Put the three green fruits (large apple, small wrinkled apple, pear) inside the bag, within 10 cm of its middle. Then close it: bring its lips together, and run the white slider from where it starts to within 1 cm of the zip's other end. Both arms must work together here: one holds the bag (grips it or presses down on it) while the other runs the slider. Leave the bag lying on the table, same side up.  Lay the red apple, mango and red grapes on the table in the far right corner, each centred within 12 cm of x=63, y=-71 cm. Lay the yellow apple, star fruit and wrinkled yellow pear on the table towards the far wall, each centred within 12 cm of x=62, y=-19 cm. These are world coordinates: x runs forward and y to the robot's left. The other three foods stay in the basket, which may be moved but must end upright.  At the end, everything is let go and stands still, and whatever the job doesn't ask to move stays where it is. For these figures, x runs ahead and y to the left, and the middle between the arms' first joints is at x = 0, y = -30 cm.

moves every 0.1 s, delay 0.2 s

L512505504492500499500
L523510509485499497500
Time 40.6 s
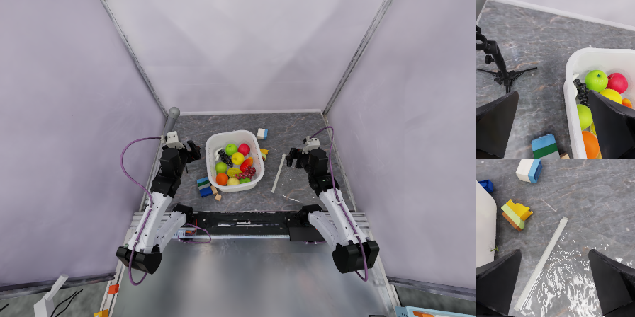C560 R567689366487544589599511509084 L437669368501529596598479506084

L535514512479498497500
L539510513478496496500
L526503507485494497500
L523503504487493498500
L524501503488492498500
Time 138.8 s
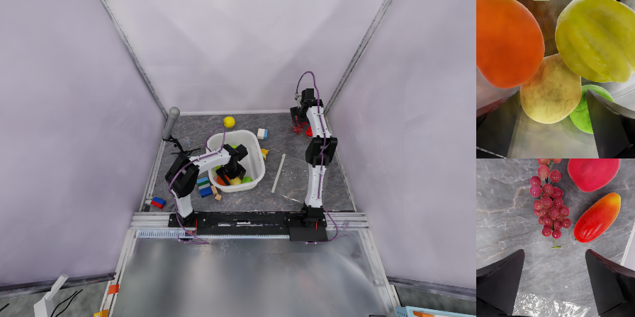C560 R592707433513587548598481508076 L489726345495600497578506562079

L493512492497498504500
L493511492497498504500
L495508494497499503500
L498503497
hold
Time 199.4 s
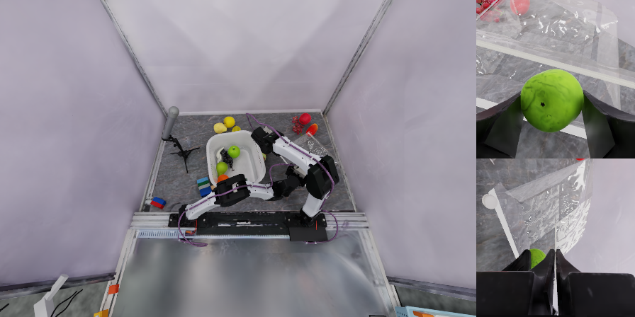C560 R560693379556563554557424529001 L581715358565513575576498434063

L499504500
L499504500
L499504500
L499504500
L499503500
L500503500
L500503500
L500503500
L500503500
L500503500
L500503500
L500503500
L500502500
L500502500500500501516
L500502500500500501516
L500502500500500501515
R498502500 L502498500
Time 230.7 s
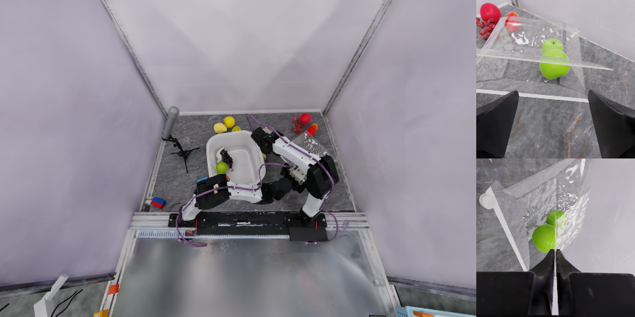C560 R560693379557562554556423530001 L571697343575512565565502424083

L467456489502501492500
L463456494502501492500
L461458497503501492500
L460463498503502493500
L458470499504502495500
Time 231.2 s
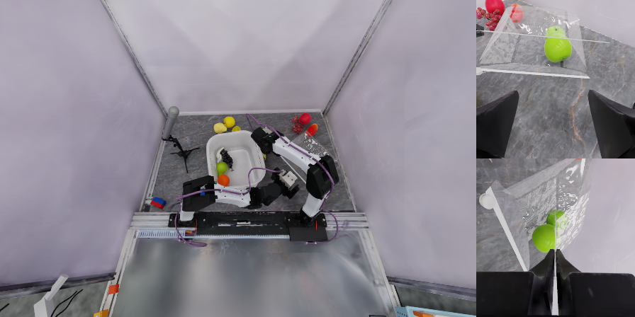C560 R560693379557562554556423530001 L558693337576513564564503423083

L468476500503502497500
L468476500504503497500
L465479501505504497500
L456483502505504498500
L465483504505503498500
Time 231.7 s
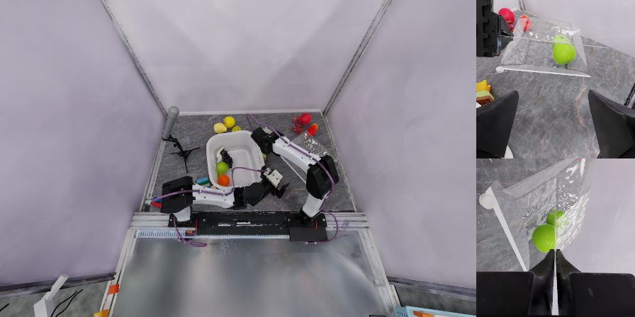C560 R560693379557562554556423530001 L544684334578507562562500422083

L466482505504503498500
L465489505504504499500
L456497506504504502500
L464498505504503502500
L466502508501503505494
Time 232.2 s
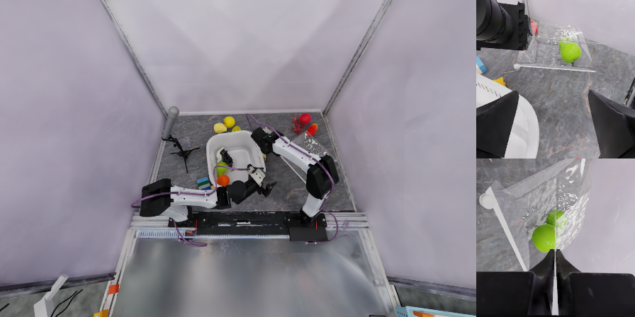C560 R560693379557562554556423530001 L529679335580503560560500420083

L466510511498504509494
L460521516496504513495
L468521511496504512500
L472524512490504514500
L475529515483505518500
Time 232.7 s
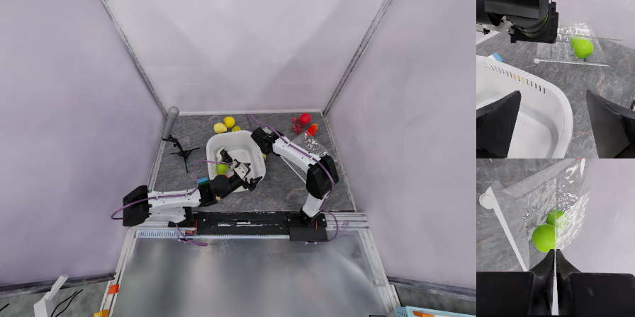C560 R560693379557562554556423530001 L514676341579503561561500421078

L469532522478502521500
L468521521475501519500
L470517514474503517500
L469520511473503518500
L468527512472504520500
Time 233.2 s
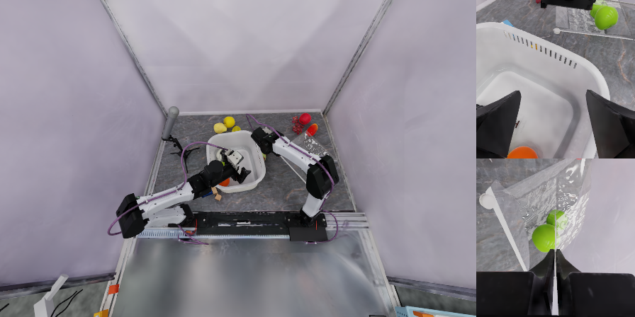C560 R560693379557562554556423530001 L502683351575528560563498422078

L468532513471504521500
L468532513472505522500
L469528512474506522500
L472524509475506522500
L473521506476506522500
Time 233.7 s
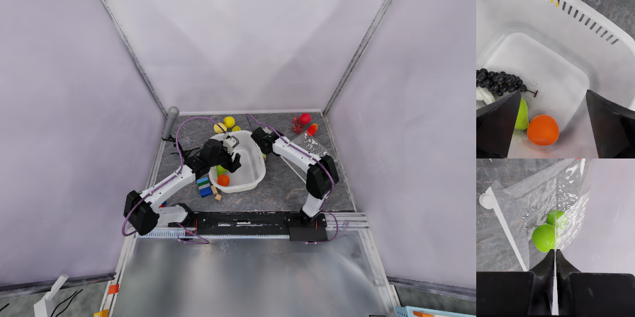C560 R560693379557562554556423530001 L490690362563560549568488427078

L474519502477505522500
L473518500478504523500
L473515497479504525500
L471514496481503527500
L469514495482503528500
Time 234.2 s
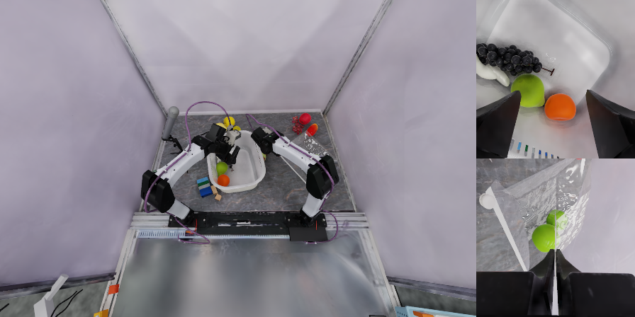C560 R560693379557562554556423530001 L484697369546584530569487429078

L468514493482504529500
L468518491482505529500
L469520491483506528500
L471517489485505523500
L477514488489505517500
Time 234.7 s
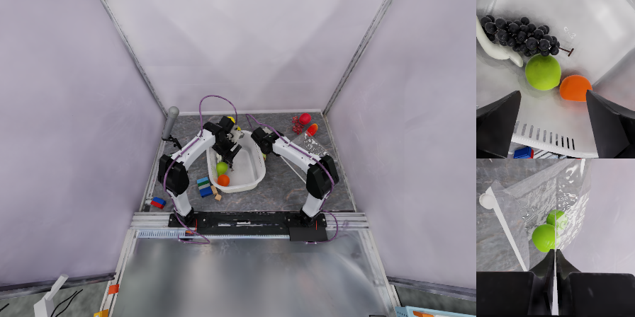C560 R560693379557562554556423530001 L478703372519597514571496430078

L483509489492504511500
L488507491494504508500
L490509491494504506500
L491512491494504506500
L491514490493504506500
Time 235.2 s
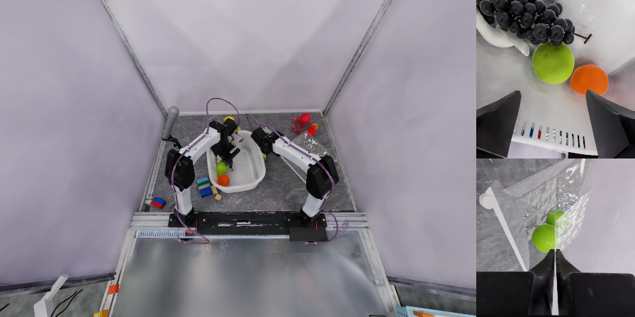C560 R560693379557562554556423530001 L473708371505600506570501429078

L491515490493503506500
L492515491494503506500
L493512491494503505500
L494509492495503504500
L495507492495503504500
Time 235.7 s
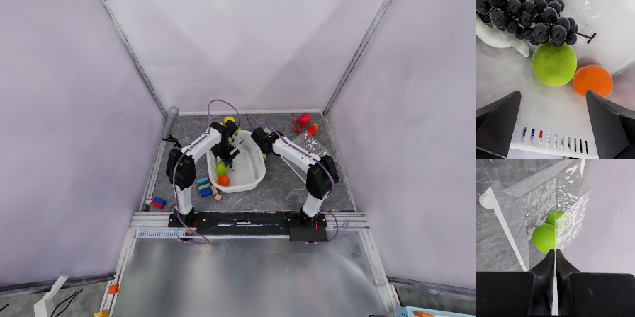C560 R560693379557562554556423530001 L472710371502600504570501428078

L494506491495503504500
L494506491494503504500
L494506491494503503500
L494506491495503503500
L495503492496502503500
L496500494497501502500
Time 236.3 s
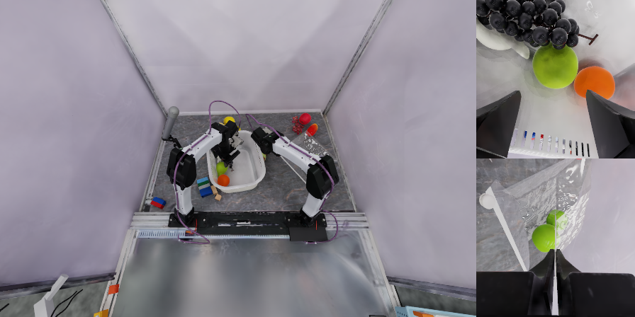C560 R560693379557562554556423530001 L471712371501600503569502427078

L498499496
L499499498
hold
hold
hold
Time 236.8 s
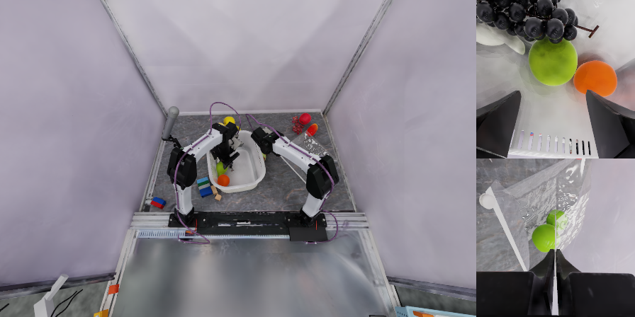C560 R560693379557562554556423530001 L470713369499600500567501426078

L501499501
hold
hold
hold
L501499501
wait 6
L501501500504499503500
L502503498508499506500
L502505496511498508500
L501507494512497509500
L499501499511496506500
L498495504510496502500
